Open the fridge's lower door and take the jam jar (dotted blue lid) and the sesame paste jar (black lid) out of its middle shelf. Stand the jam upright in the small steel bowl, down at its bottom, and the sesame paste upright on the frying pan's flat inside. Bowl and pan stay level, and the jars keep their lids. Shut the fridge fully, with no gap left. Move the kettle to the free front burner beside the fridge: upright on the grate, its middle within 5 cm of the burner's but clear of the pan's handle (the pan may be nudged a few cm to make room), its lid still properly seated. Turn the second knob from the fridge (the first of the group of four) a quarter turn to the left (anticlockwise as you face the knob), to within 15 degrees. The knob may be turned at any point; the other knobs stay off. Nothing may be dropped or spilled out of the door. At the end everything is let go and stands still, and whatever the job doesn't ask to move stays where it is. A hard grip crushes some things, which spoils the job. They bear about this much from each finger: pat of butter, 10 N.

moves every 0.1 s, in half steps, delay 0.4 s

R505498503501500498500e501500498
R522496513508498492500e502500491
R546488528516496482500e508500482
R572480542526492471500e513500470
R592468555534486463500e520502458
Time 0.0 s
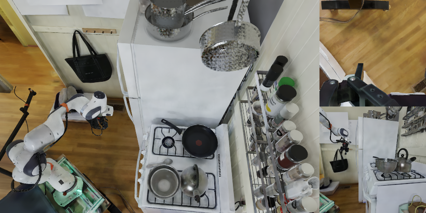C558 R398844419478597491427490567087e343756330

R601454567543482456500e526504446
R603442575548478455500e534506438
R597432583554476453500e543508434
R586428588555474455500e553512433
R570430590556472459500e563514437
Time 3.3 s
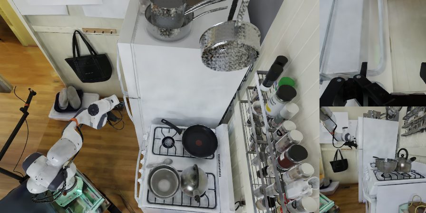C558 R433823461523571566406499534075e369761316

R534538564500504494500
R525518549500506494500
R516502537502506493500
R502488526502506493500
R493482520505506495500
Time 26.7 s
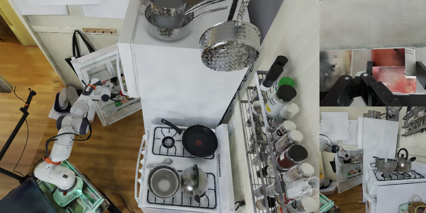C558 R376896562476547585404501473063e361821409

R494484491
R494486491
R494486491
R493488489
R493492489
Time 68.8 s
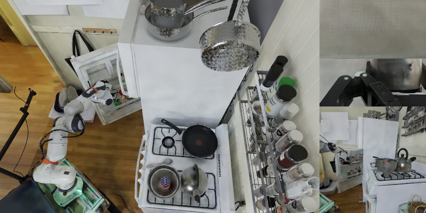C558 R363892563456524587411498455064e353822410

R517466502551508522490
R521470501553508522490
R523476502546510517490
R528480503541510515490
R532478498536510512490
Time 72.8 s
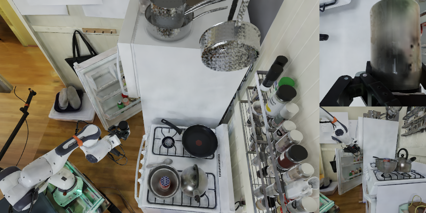C558 R451828409542544579412498548064e341763298

R736482513490534500490
R716482522491528498490
R673476525493522496490
R638472525494516493490
R598468523496510493490
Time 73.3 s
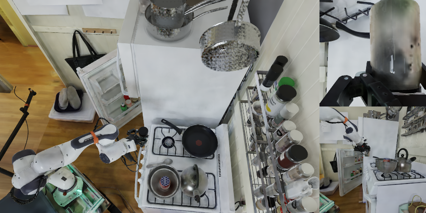C558 R486826398558548565427496568064e352758317

R570464517500506492490
R553460514502504491490
R542460510504502491490
R537458509504500491490
R537460509502500491490
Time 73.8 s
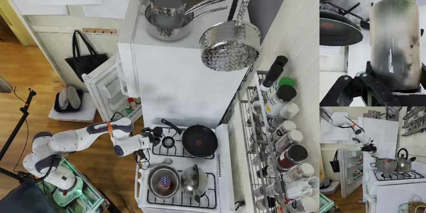C558 R507829399564553556435498576064e363758339

R533464508500500492490
R527472508500500492490
R516484506
R507494502
hold
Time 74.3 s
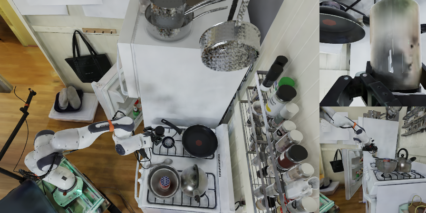C558 R510826400565552555436498577064e364759342

R499502496
R497500495
R497500497
R496500499
R494498501
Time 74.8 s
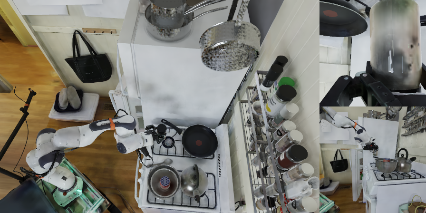C558 R514824401567550555436500577064e365760345

R494498501
R494498501
R494498501
R494498501
R507500502
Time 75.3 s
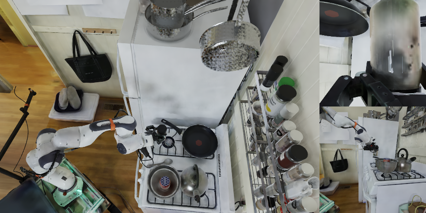C558 R514824400567550555436501577064e366760345

R519500501
R556502500502504500490
R592504496501510498490
R635512495499514496490
R664520496497516497490
R681528500497518497490
R689532504497520497490
R692534508499520496490
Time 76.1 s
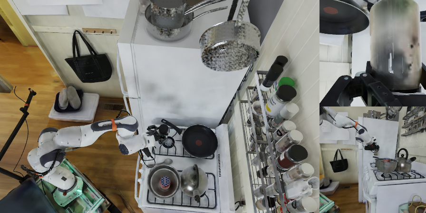C558 R518822400567548556437498577064e368762348

R692536510500520498490
R688538511501518498490
R686540509503518497490
R665564510503516495490
R643588512505512495490
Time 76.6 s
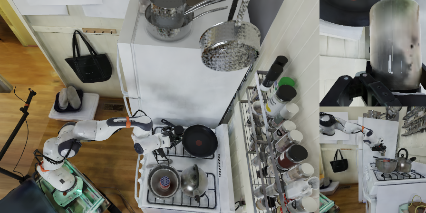C558 R545823398573545551443500582064e385775363

R607616515504508493490
R578628515506506492490
R552614510504508493490
R536594505502506491490
R527566501502506491490
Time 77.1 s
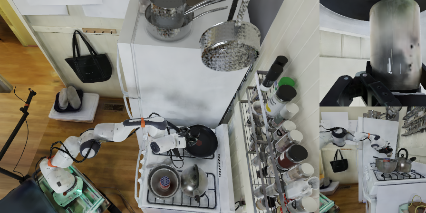C558 R571830398578543546449500586064e405798368

R520548497500506494490
R517536494500506494490
R514532490499506496490
R512528491499506496490
R512524491499506496490
